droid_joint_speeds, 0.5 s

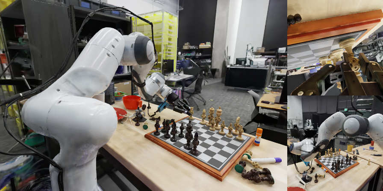R joints 24 44 0 -82 -60 102 144, 701 90 60, 23 -82 -52, 96 11 25, 24. Camera -99 -388 398, 64 72 -25, 75 -66 0

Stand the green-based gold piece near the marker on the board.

[-0.02, 0.00, 0.02, 0.00, -0.01, -0.01, 0.00, 1.00]
